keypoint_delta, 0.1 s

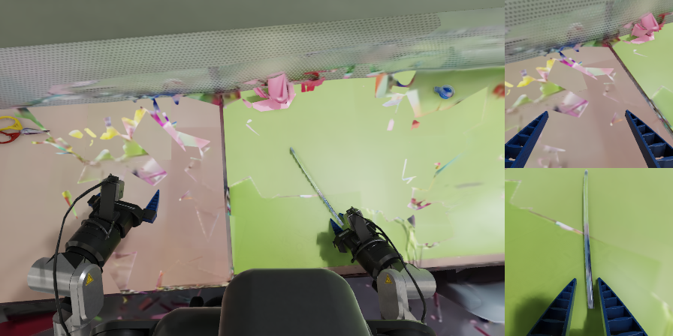R 226 1012 132, -36 70 62, 86 -1 51, 28. L -316 851 189, 21 58 79, 97 -1 -25, 101. Camera 1023, -2 96 28, 100 2 0

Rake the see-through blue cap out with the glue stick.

R499503501496500497504500502
